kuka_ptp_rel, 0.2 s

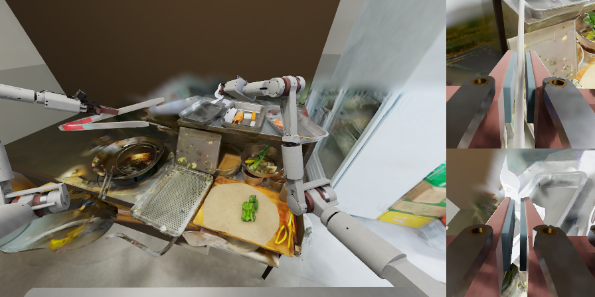R joints 161 -105 -97 -79 11 79 29, 781 3 569, 84 44 -31, 24 -82 -52, 4. L joints -139 -62 80 -97 -68 101 26, 713 462 513, 60 -62 -50, -72 -69 -1, 7. Torso joints 620. Base. Head 0 38. Camera 112 -1 787, 78 0 -62, 0 -100 0

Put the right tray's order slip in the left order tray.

R: PTP_REL {A1 0.04, A2 -2.61, A3 -1.89, A4 10.61, A5 -2.87, A6 -10.12, A7 -1.42}
R: GRIP(0.0)
L: GRIP(0.0)
